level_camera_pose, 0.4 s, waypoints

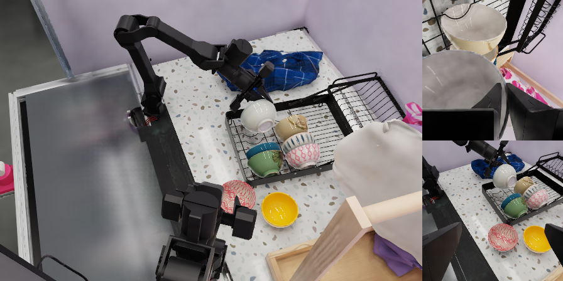R 11 708 335, 23 51 83, 97 -1 -26, 83. L 184 872 740, 78 46 -42, 59 -76 28, 3. Camera 1065, 0 83 56, 100 0 0
R503677334523551583597499474083 L546718435578546458559424528003

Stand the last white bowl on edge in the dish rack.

L547726431578546458559424528000
